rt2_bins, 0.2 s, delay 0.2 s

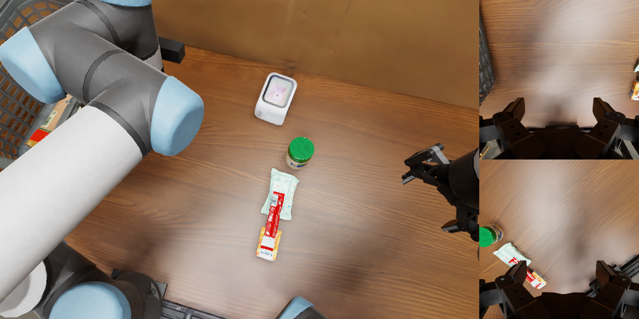R 325 -246 325, -3 1 -100, -67 -74 1, 85. L 361 258 265, -21 1 -98, -2 -100 0, 85. Camera 141 24 820, 33 9 -94, 26 -97 0

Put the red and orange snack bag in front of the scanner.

0 128 128 128 128 128 128 0 139 168 142 128 134 127 1
